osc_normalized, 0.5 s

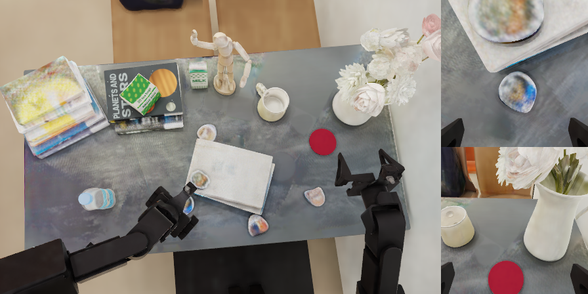R 385 -285 215, 93 0 -36, 0 -100 0, 99. L 305 187 96, 20 -21 -96, -73 -68 -1, 89. Camera 315 70 1002, 16 -2 -99, -10 -100 0

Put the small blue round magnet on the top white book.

[0.000, 0.000, 0.000, 0.000, 0.000, 0.000, -0.98, -0.001, -0.010, -0.090, -0.023, -0.008, 0.012, -0.79]
